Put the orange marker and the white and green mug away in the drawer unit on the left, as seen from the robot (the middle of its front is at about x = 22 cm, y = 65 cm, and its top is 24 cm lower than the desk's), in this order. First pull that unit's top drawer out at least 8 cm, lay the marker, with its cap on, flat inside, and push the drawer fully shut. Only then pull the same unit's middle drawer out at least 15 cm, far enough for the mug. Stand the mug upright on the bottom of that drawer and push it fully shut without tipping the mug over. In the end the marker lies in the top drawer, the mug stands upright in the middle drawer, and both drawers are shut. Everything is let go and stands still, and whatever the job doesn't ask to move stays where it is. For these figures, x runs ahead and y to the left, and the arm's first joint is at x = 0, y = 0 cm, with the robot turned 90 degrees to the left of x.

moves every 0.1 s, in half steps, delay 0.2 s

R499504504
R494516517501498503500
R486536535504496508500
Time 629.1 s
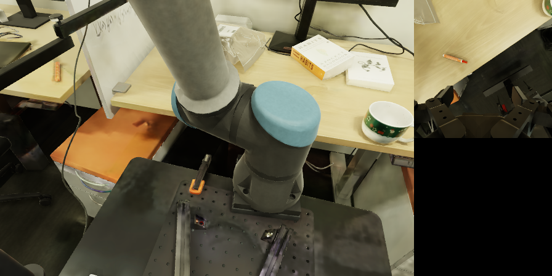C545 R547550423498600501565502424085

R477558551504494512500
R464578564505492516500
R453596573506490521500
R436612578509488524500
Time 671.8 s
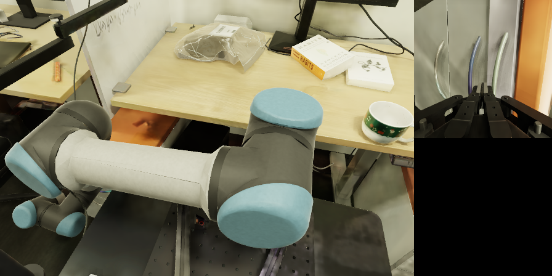C545 R382726408520560578521420556002

R504496514
R504496514
R500500500
R500500500500500500499
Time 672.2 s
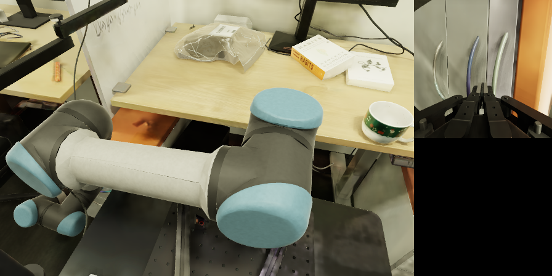C545 R382726408520560578521420556001

hold
R502498507
R499492497
R495486490
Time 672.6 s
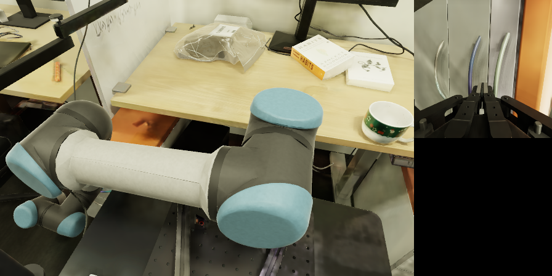C545 R382727408520560578520420557001

R487474470500500500523
R480466458500500500523
R484472467500500500521
R492484487500500500508
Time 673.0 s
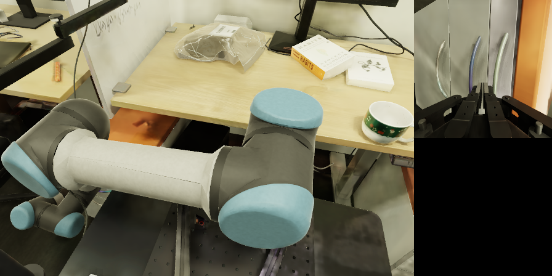C545 R380723403520560577520420557020

R496494499
R496494499
R496494501
R496494501
R498496499
hold
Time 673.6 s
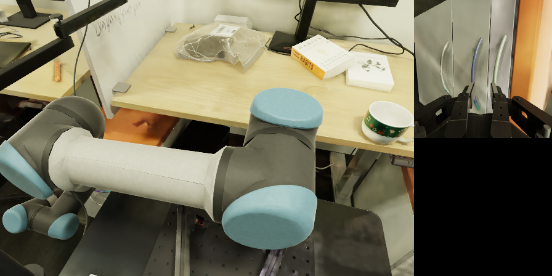C545 R380722402520560577520420557024

hold
R499508504500502500500
R499528510502508494500
R503552518506514489500
R510566520507518485500
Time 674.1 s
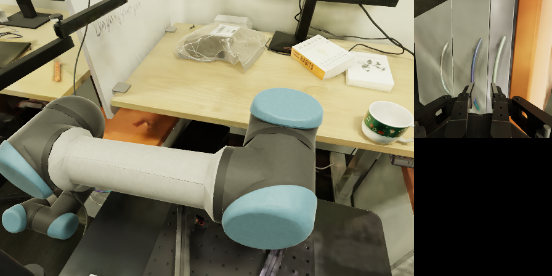C545 R379723402522560577520420556024

R515564520506516487500
R514546515503512491500
R510524508502506494500
R508510503
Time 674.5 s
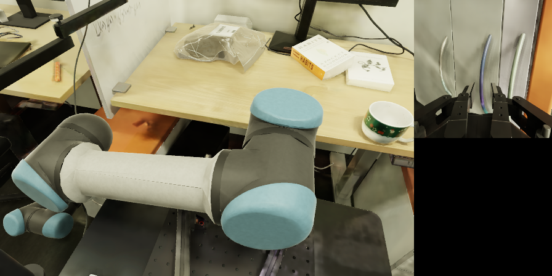C545 R380733406534554577519416551024

R506508502
R506508502
R506508500
R504504499
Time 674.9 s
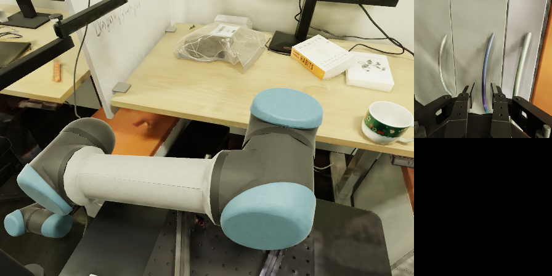C545 R381734406535554577519416551024

R504502501
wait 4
R506508508
R509512516
R509516522
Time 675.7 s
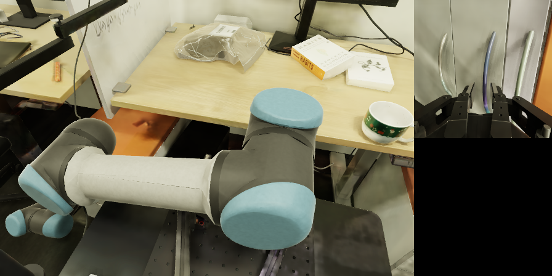C545 R382735407535554577519416551024

R507514523
R504512520
R503510516
R503506511
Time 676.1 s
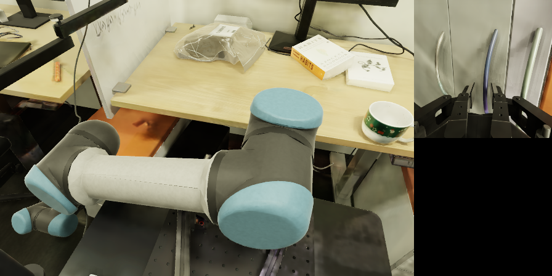C545 R383737410535554576519416551024

R501504509
R499500504
R497500497
R496500494
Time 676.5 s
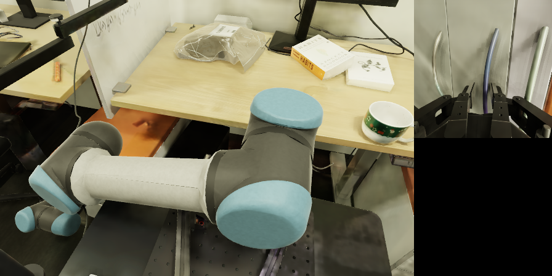C545 R384738411535554577519416551024

R493500489
R491498484
R490498480
R487498475496494505500
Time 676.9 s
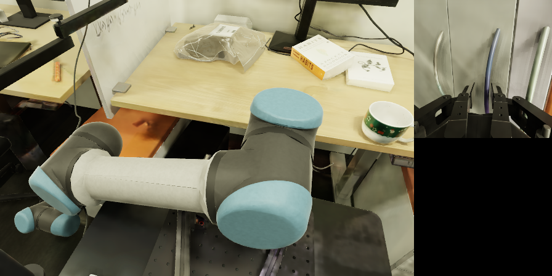C545 R383738410535554577519416550024

R483500469492490510500
R480498464489488513500
R481498462489490513500
R481498462489490513500
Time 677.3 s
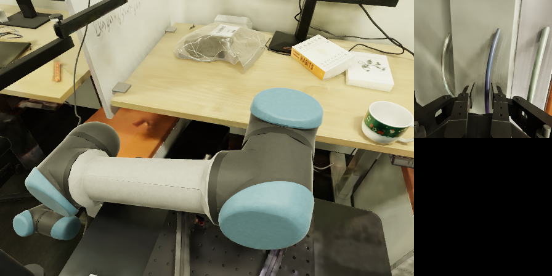C545 R381738405529558576521419555024

R481500462489488513500
R482500460489488513500
R482500460489488513500
R482500458487490513500
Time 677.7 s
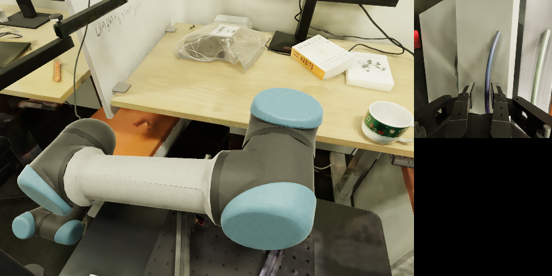C545 R379738400519564574523424560024

R485500463490490511500
R485500463489490513500
R485500463489490513500
R482500460487490515500
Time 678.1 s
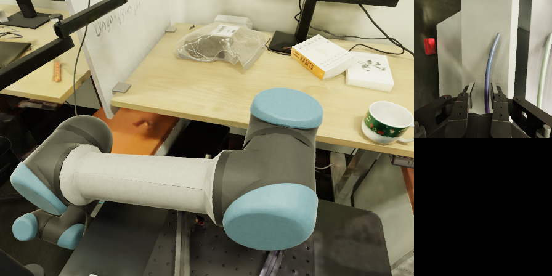C545 R377738395511569572525428565024

R482500458489488515500
R485500463489490513500
R485500463490490511500
R485500461489492513500
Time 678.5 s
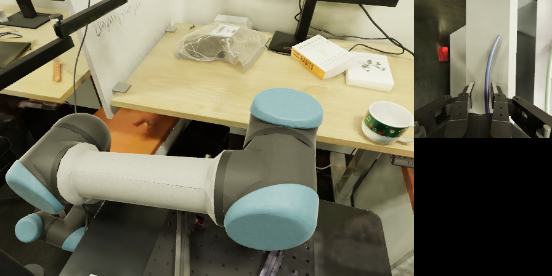C545 R375738390500574568528435571024

R482500458489490515500
R482500458489490515500
R487500464492490512500
R487500464491492514500
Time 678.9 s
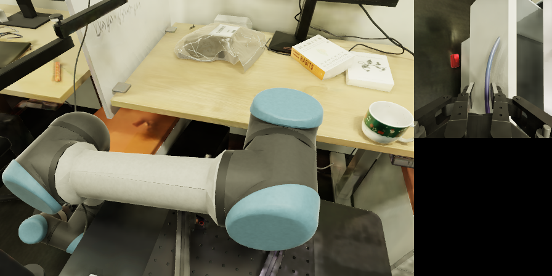C545 R373738384489577563530442576024

R485500463491492514500
R484500459489492515500
R484498459489490515500
R487500464491492514500
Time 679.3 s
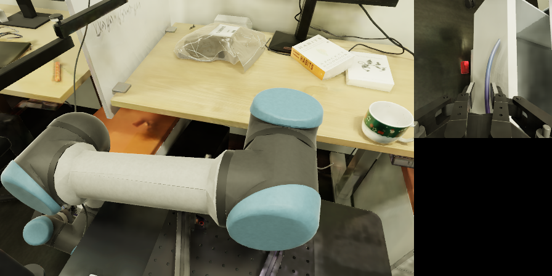C545 R371737380481579559531448580024

R487500464491492514500
R485500461491494516500
R484498459490492518500
R484498459490492518500
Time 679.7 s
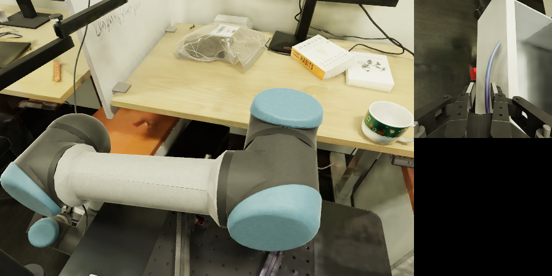C545 R369737374471580553532456584024

R488498466491494514500
R489500465493496508500
R489500465496496505500
R486500460499496504500
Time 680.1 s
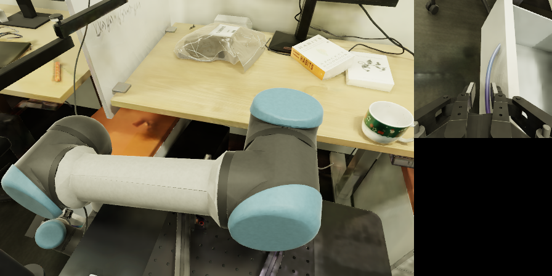C545 R367737369463579549534463586024

R486500460498496506500
R484502459496498505500
R487500468
R490500473
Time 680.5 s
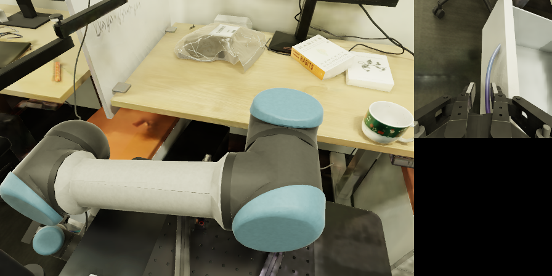C545 R365737363460579547534465587024

R491500476
R491492478
R493486483
R493466483
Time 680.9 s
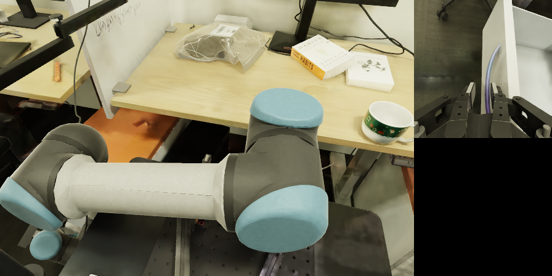C545 R364737360460579547534465587024

R488452479
R484442480497488514500
R482444485493478527500
R488440492492472537500
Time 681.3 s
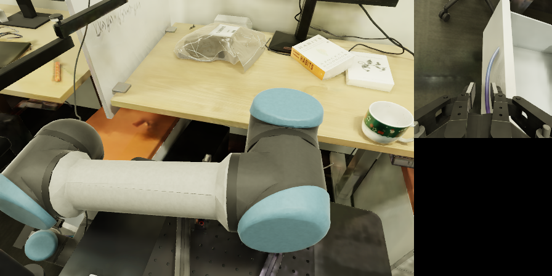C545 R363730358455578544532468589024

R492434497494474538500
R506426525491482539518
R515422551488490542518
R530418580482500542515
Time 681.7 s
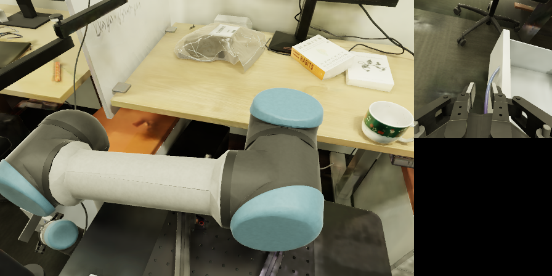C545 R363718360432566532525480595033

R536414588482502540500
R548412590483504539500
R551408582485502539500
R558402574487502538500
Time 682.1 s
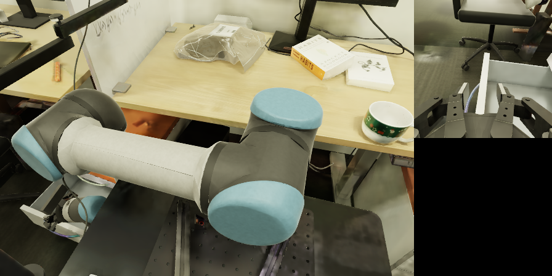C545 R371703375417549527529497596042

R562400567490500537500
R569398559495498534500
R571398551497498535500
R577396542502496532500
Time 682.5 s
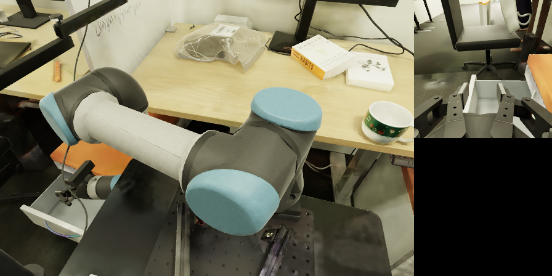C545 R383686387408531524528510595042

R581398535503496530500
R585404541501500522500
R587410548499506516500
R587412554496512511500
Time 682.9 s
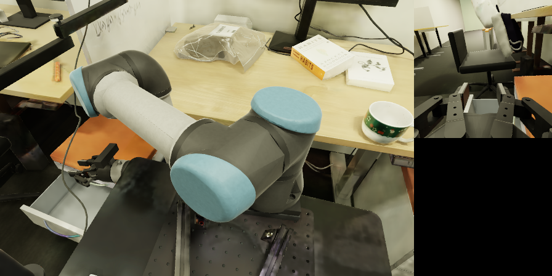C545 R397671393404516523525513596042

R589412555494514511500
R588410552493516508500
R589410549493516508500
R587406542494516506500
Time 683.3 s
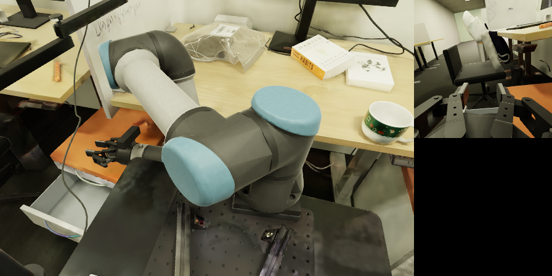C545 R416654403406510532533519592042

R587404537494516506500
R575400548492518506500
R566400562491520503500
R547402581487524500500
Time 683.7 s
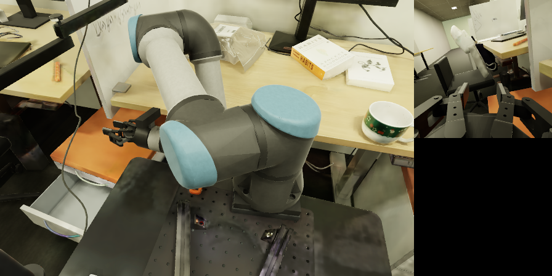C545 R429640410409509540541525588042

R537406590486526497500
R537406592483530494500
R544406589481532494500
R555404575480534491500
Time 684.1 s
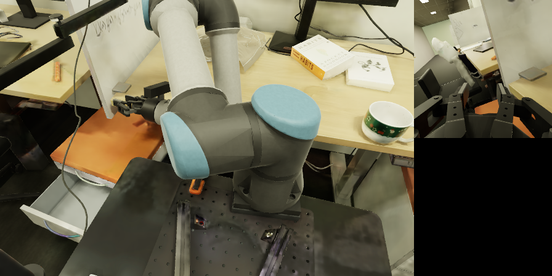C545 R438621427418516555558533575042

R562404567480536491500
R575408546478538489500
R580414533478538491500
R577432511480532491500
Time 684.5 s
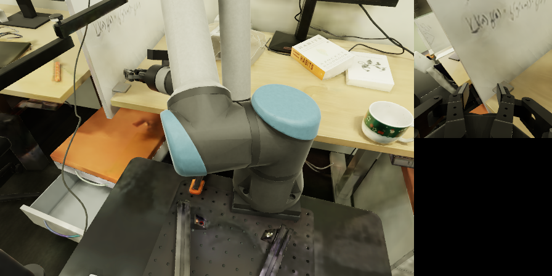C545 R448606438432528568573537557042

R568444499484528492500
R540470494491516495500
R516484497499508497500
hold
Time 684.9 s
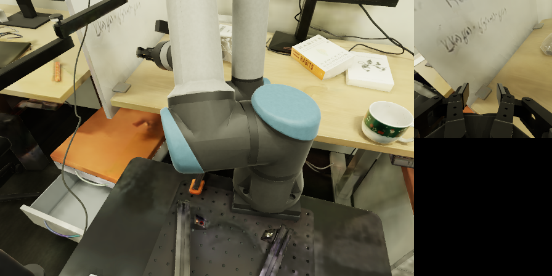C545 R461596439447540575584539538042

hold
hold
hold
R508502507498502499500
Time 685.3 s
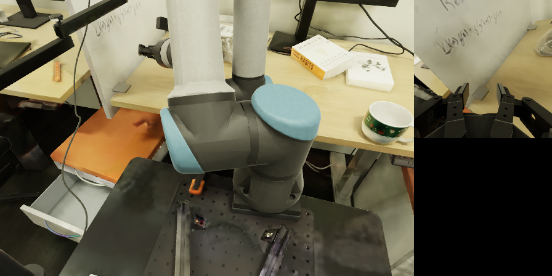C545 R461596439448539576584538538042

R535510528494514500500
R574522556485530501500
R619534580478548503500
R661544594473562504500
R702552595470574503500
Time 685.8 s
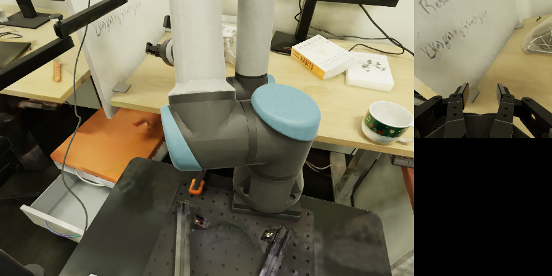C545 R472600447460546579589541521042

R738558582467586504500
R769558558465596503500
R791556525465602503500
R802550487466606501500
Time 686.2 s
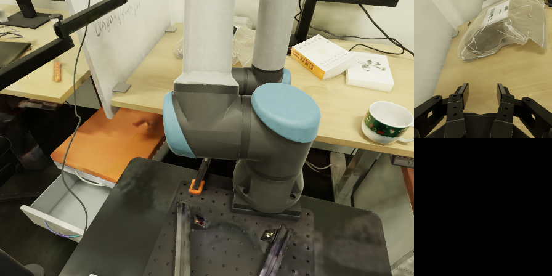C545 R514611461501563578584542465042

R802540447468610502500
R790530409469610498500
R769514377470606494500
R740504350471600492500
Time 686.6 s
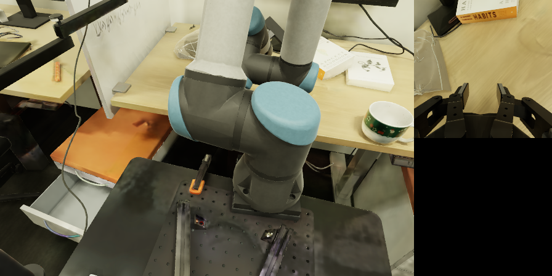C545 R574620450549578539532526409042

R709490336473594491500
R676480333474586489500
R642472341477576488500
R609468355478564489500
